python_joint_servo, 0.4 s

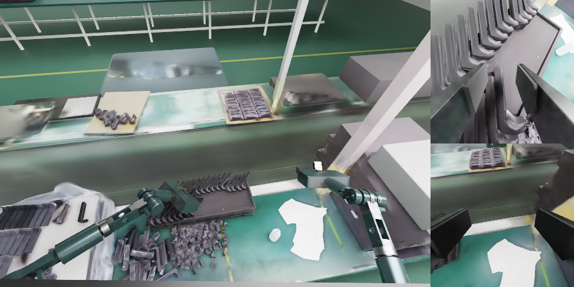R joints -100 78 98 -102 21 45 -8, 606 -400 269, 76 2 -65, 1 -100 -1, 80. L joints -95 -86 138 -78 -18 39 2, 529 78 160, 35 -55 -76, -71 -68 17, 34. Torso joints 392. Base. Camera 109 2 1003, 66 0 -75, 1 -100 1
right.servo_j([-1.740, 1.355, 1.713, -1.789, 0.358, 0.789, -0.144])
right.gripper.move(0.080)
left.servo_j([-1.665, -1.502, 2.417, -1.363, -0.309, 0.681, 0.028])
left.gripper.move(0.034)
torso.move(0.392)
base.move(0.000, 0.000, 0.000)

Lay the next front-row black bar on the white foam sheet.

left.servo_j([-1.679, -1.537, 2.416, -1.288, -0.310, 0.636, 0.038])
